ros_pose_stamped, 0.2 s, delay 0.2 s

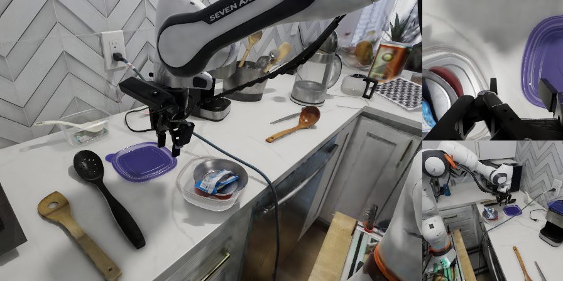R 547 113 100, 1 11 -99, 99 -11 0, 52. Camera 152 509 476, 47 -70 -53, -80 -59 6
pose: {position: {x: 0.5475, y: 0.1134, z: 0.0997}, orientation: {x: -0.745, y: -0.664, z: -0.041, w: 0.036}}
gripper: {position: 0.0521}

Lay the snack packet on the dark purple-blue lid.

pose: {position: {x: 0.4715, y: 0.0941, z: 0.1200}, orientation: {x: -0.708, y: -0.700, z: -0.059, w: 0.066}}
gripper: {position: 0.0618}
